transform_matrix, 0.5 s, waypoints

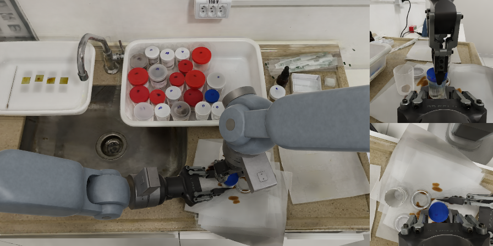R 347 -105 57, 0 -1 -100, -28 96 -1, 38. L 347 -99 25, 19 -90 -39, -98 -21 0, 33. Camera 121 6 836, 43 -1 -90, -1 -100 0
right matrix: -0.959 -0.284 -0.002 0.347 -0.284 0.959 -0.007 -0.105 0.004 -0.006 -1.000 0.057; gripper: 0.038
left matrix: 0.083 -0.978 0.191 0.347 -0.385 -0.208 -0.899 -0.099 0.919 0.001 -0.394 0.025; gripper: 0.033

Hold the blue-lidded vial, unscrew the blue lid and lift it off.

right matrix: -0.851 -0.526 0.000 0.347 -0.526 0.851 -0.001 -0.105 0.001 -0.001 -1.000 0.073; gripper: 0.027
left matrix: 0.075 -0.979 0.188 0.345 -0.385 -0.203 -0.900 -0.100 0.920 -0.005 -0.393 0.026; gripper: 0.000
